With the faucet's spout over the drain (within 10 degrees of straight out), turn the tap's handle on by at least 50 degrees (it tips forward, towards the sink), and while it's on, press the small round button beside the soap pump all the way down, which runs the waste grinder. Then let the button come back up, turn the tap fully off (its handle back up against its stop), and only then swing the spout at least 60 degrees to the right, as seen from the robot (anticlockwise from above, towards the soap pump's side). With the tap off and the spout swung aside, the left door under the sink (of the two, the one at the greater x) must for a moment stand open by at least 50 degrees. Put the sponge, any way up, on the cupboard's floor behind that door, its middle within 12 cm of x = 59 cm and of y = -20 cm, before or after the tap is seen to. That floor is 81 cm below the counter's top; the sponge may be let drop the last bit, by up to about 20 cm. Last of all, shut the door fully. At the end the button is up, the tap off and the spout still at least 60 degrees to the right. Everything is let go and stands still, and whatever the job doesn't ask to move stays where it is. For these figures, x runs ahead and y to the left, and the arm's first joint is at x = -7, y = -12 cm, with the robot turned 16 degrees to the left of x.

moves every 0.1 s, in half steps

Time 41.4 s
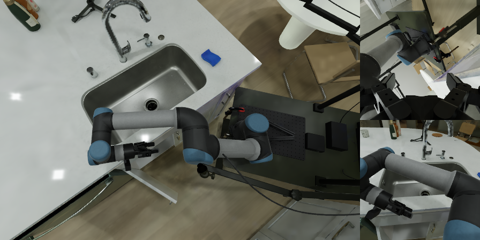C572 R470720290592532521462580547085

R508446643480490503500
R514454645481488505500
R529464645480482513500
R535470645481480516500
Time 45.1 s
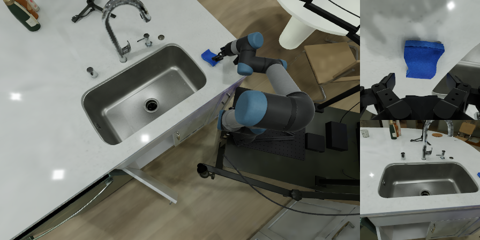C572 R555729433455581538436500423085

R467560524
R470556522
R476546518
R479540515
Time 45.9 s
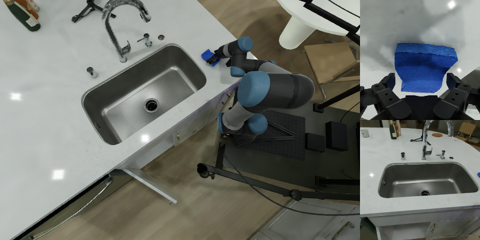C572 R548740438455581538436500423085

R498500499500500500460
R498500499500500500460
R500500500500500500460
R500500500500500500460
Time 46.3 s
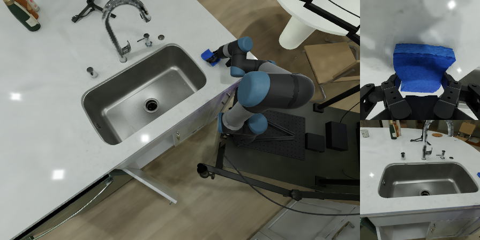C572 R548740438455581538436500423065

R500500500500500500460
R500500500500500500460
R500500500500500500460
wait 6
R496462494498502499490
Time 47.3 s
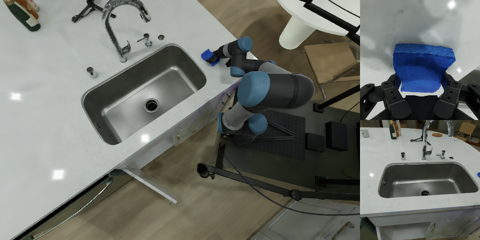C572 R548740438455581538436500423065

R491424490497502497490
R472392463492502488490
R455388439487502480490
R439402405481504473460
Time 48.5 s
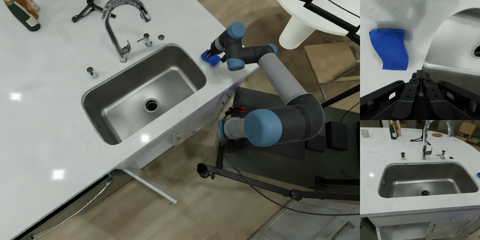C572 R538718422470591527434501425001

hold
hold
R533504513505494509540
R565508526511488515540
R596514534517484522540
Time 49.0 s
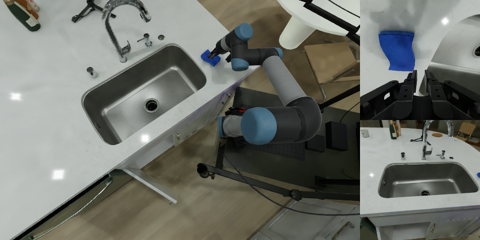C572 R546719425463588530437500422021

R598514535517484522540
R580512525514488519540
R555508518510492513540
R524506505504496506535
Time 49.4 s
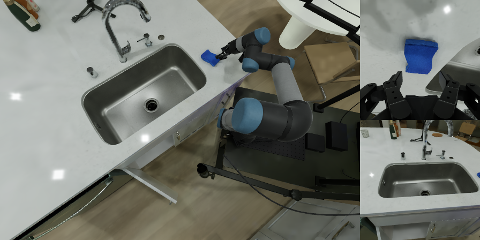C572 R559720429452581534443500418068

R511504500501498503523
R499504497500500500512
hold
hold
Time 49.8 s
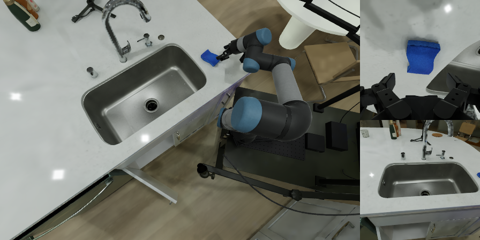C572 R560720429452581534443501418085

hold
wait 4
R486524509
R473548519500504500500
R462568526
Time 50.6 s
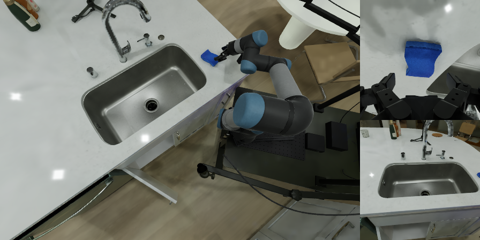C572 R556726431452581535442501418085

R462568526499506502500
R464562525
R467558524
R473548519
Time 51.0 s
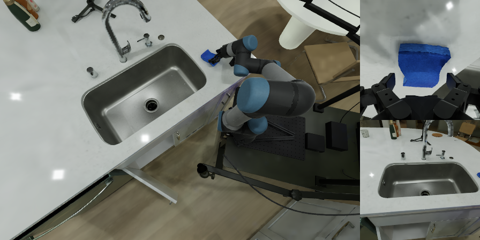C572 R550737436452580536441500420085

R477542515
R488522508
R494510504
hold
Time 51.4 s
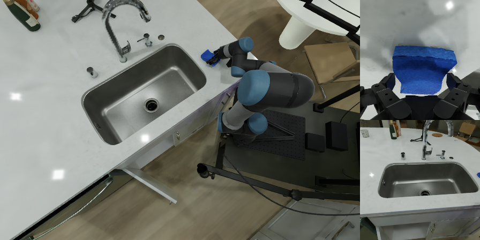C572 R548741437452580535441500420085

hold
hold
R502500501501500498460
R502500501501500498460
R500500500500500500460
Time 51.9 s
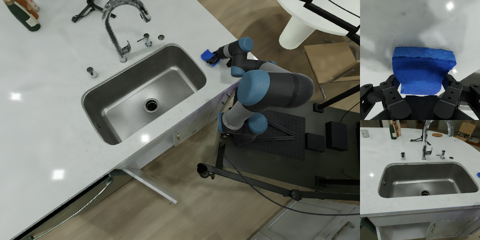C572 R548741437453580536440500420069

R500500500500500500460
R500500500500500500460
R500500500500500500460
R500500500500500500460
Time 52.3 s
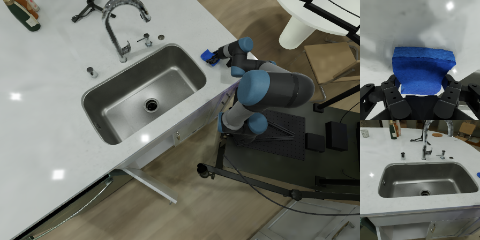C572 R548741437452580536440500420066

hold
R500490500
R500482500
R500468500
R499460502
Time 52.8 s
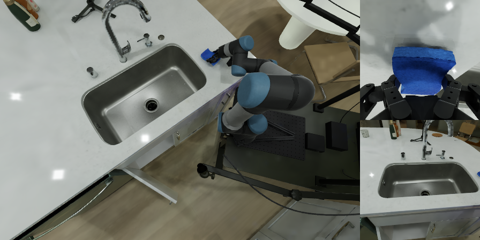C572 R548738437452581535440500420066

R499468502
R499484502
hold
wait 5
R493464491499500497490
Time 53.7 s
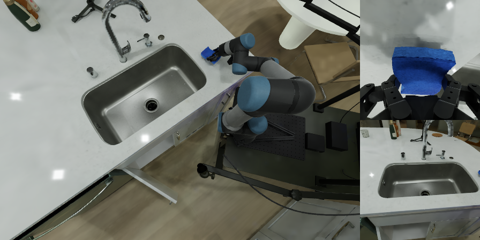C572 R548735437452581536440500420065

R486428481496500494490
R464400449490500487490
R446400425485502479490
R432418396481506473490
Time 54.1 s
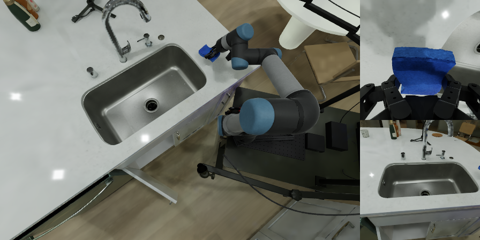C572 R541718427461587530440500420065

R428436388479508470490
R431460376479508470490
R433470370479508470490
R438484364479508470490
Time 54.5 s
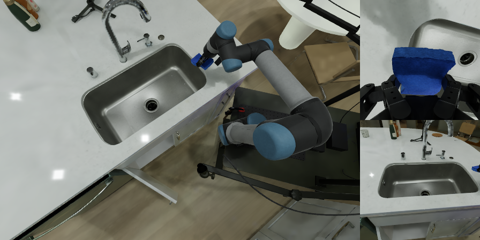C572 R528710404480596519436502423065

R441490361481508471490
R448498359482508474490
R455504358484508476490
R462510356485508479490
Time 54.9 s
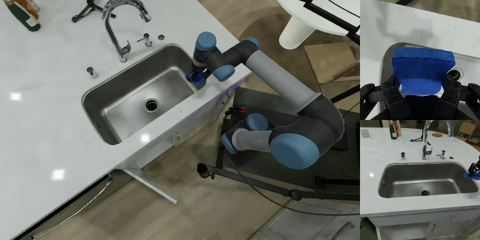C572 R520710382495599510433504426065

R468514354486508481490
R473520352489510485490
R477524351489510485490
R483530353490508487490
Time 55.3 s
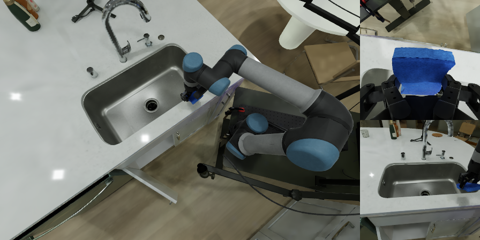C572 R514713351507600501429506430065

R487536353489508489490
R493548355491508496490
R496556357492508499490
R498576368492508503490
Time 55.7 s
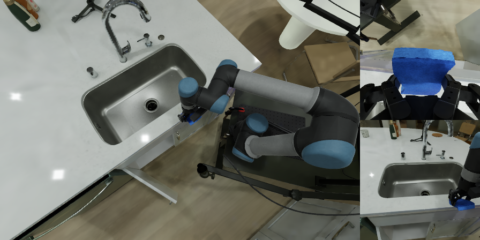C572 R512721325509600496426504433065

R495588376493508506490
R489612397494508510490
R483624412495506513490
R477640437499506514490
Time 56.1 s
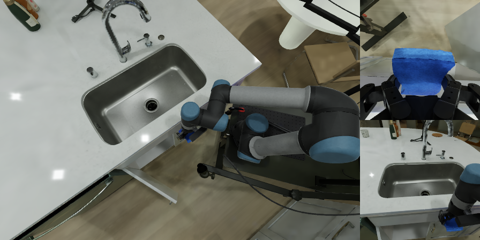C572 R509741307501600492423496437065

R473644448500506517490
R471644465500506517490
R471640471500506515490
R471636482503504514490
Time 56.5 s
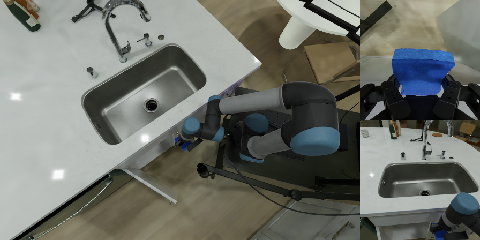C572 R503766300489599493421487440065

R472634485505504515490
R471630491507506516490
R471630491509506516490
R466636493511508515490
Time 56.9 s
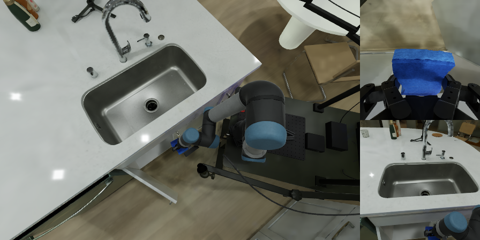C572 R496789299478598499421481442065

R462642493514506514490
R457644494518510514490
R454644492520510514490
R451644489525512514490
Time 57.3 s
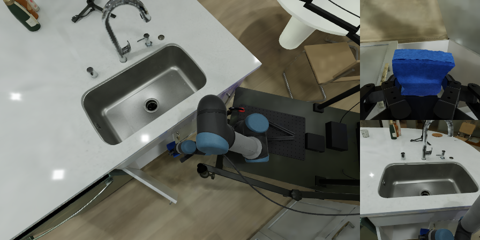C572 R487815297469594512419480444065

R449644488529512514490
R444640484533514513490
R442638484534516511490
R436636488535518510490
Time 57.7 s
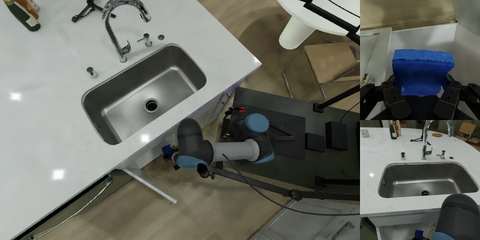C572 R476840295463586534416484448065

R434636493536518508490
R429632504534518507490
R427630510533518504490
R424626528529516503490
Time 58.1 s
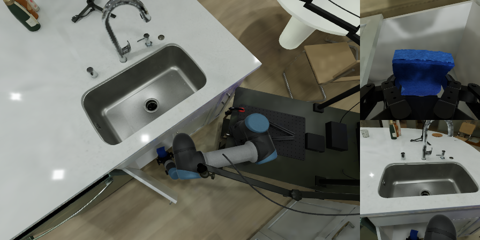C572 R461863295464575556411490455065

R423622538527516502490
R423616553522516500490
R421614559520516499490
R421610570516516498490
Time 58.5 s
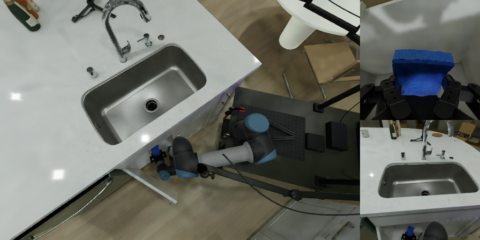C572 R447881303469567568407495462065

R419608573516516498490
R429594571512516496490
R436584565510514496490
R459560550506510496490
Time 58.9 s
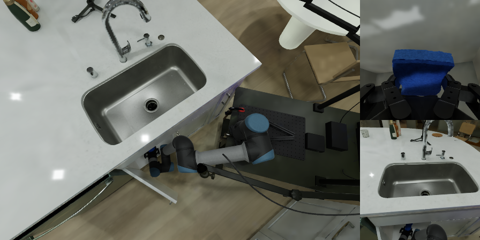C572 R431899316477561576404499472065

R473544536506508496490
R495522519
R501512509
R509506506
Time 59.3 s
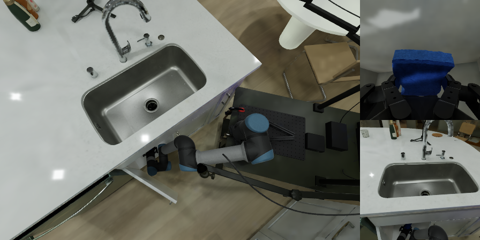C572 R428902319479559578403500474065

R505504504
R505504504
R505504504
R504504501
R504504501
R504504501
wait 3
R502500501498500499520
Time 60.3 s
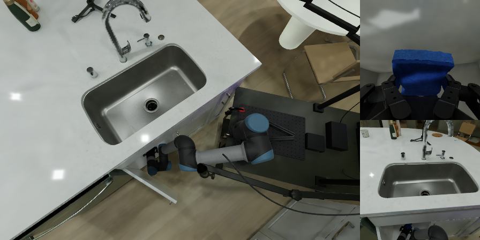C572 R429902319480559578403501474065

R500500500498500499520
R498498499500500500520
R496496499501500503514
hold
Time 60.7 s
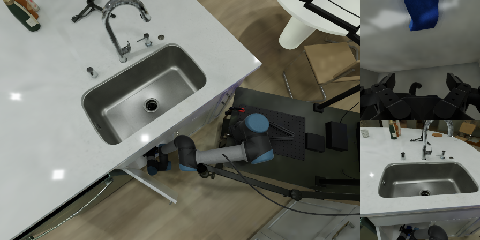C572 R429902319480559578403500474085

hold
hold
hold
hold
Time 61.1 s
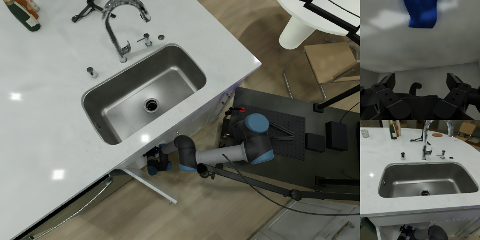C572 R429903319480559578403500474085

R513472484500494506460
R527444470500488511460
R541402452499482519460
R543382446498480521460
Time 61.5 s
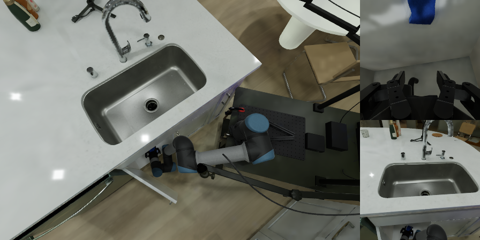C572 R435891314469558576406493467048

R542362443496482522460
R537360446493482519460
R531356450490484515472
R529356453489484513487
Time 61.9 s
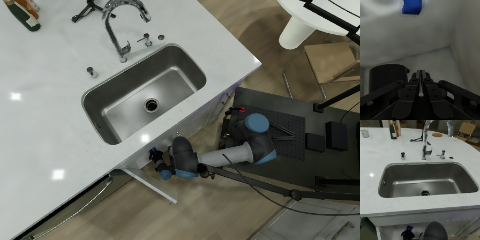C572 R442866304455557569411481458002

R523352458487488512500
R521352457487488512500
R518352455487488510500
R516352455487488510499
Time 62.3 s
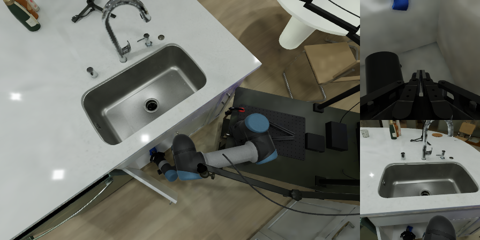C572 R447840296446559560416471453001

R509354450488490508499
R504354446487492510499
R492362432490496509499
R483368422493498508499
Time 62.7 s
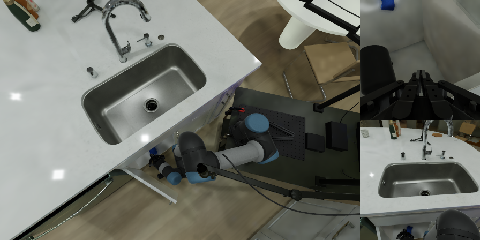C572 R447814286440560554420464452001

R465388402500502506499
R455404392502506505499
R448428382504512501499
R449438383503514497499
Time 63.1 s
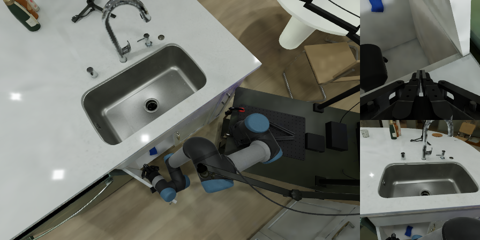C572 R439799266442558557418463455001

R459456387502516494499
R467466394499516491499
R481482402496518488499
R488490405493520484499
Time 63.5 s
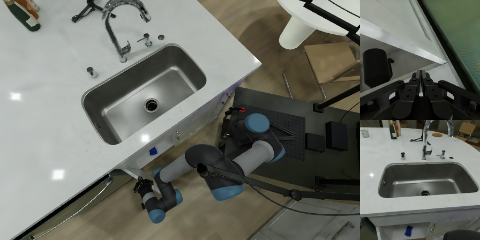C572 R434794247453562562412469465001

R504508407488522480499
R515524409485524477499
R538558414483530467499
R555584416481534462499
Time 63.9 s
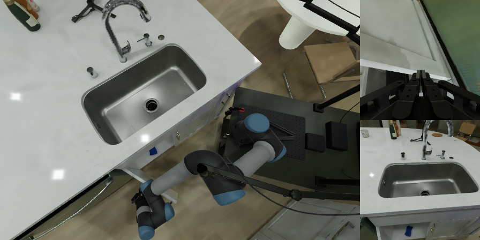C572 R438800231476574562403483483001

R566596438481534460499
R565590455484530466499
R553556495495514479499
R544528524501500492499
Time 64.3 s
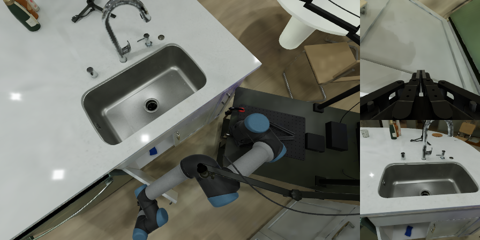C572 R449813224499581558400500498001

R534506546507490498499
R530500544506490500499
R527498547508490501499
R529496552508490501499
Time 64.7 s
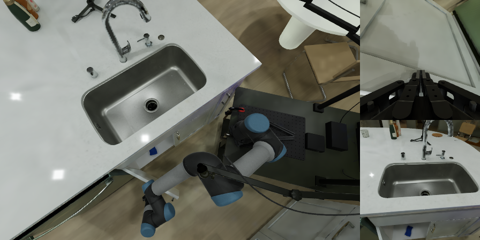C572 R455814233496579562400501492001

R531496573508486501499
R535496591510482502499
R533496612514478503499
R526494618516478504499
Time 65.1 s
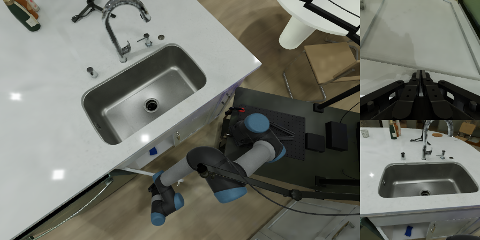C572 R461814249487574566402500480001

R515494624516478504499
R506494625514478503499
R494494624514478503499
R486494621513478505499
